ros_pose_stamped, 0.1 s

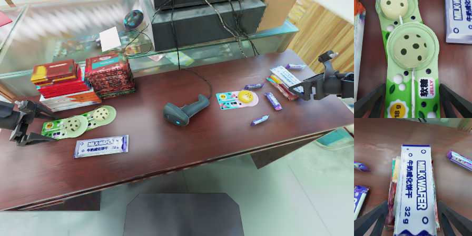R 614 -424 41, 63 31 -71, 45 -89 1, 73. L 455 440 14, 12 -61 -79, -98 -18 -1, 77. Base. Camera 218 28 483, 51 0 -86, 0 -100 0
right_pose: {position: {x: 0.6140, y: -0.4244, z: 0.0413}, orientation: {x: -0.900, y: -0.213, z: -0.372, w: 0.085}}
right_gripper: {position: 0.0729}
left_pose: {position: {x: 0.4550, y: 0.4397, z: 0.0139}, orientation: {x: 0.724, y: -0.607, z: 0.256, w: 0.204}}
left_gripper: {position: 0.0770}
base: {forward: 0.0000, left: 0.0000, turn_left: 0.000}

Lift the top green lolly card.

right_pose: {position: {x: 0.6141, y: -0.4244, z: 0.0413}, orientation: {x: -0.899, y: -0.213, z: -0.373, w: 0.084}}
right_gripper: {position: 0.0735}
left_pose: {position: {x: 0.4549, y: 0.4397, z: 0.0139}, orientation: {x: 0.724, y: -0.608, z: 0.255, w: 0.203}}
left_gripper: {position: 0.0700}
